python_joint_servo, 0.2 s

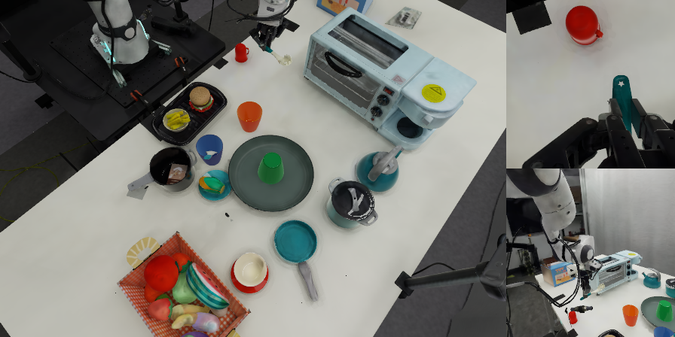R joints -5 13 36 -134 -5 139 53, 404 272 109, -14 2 -99, 30 95 -2, 17. Camera 926 -401 880, -29 35 -89, 76 66 1
arm.servo_j([-0.081, 0.235, 0.629, -2.342, -0.081, 2.435, 0.917])
arm.gripper.move(0.017)

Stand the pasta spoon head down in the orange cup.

arm.servo_j([-0.080, 0.147, 0.601, -2.370, -0.247, 2.394, 0.819])
arm.gripper.move(0.000)
